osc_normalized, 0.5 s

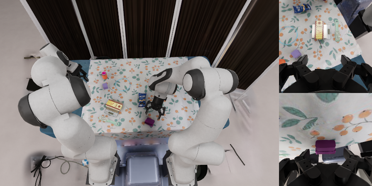R 293 -76 50, -65 31 -70, -43 -90 1, 85. L 425 393 239, -15 -40 -91, -93 36 0, 85. Camera -185 10 1137, 53 1 -85, 1 -100 0

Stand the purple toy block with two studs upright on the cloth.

[-0.072, 0.037, -0.078, 0.000, 0.000, 0.000, -1.00, 0.000, 0.000, 0.000, 0.000, 0.000, 0.000, -1.00]
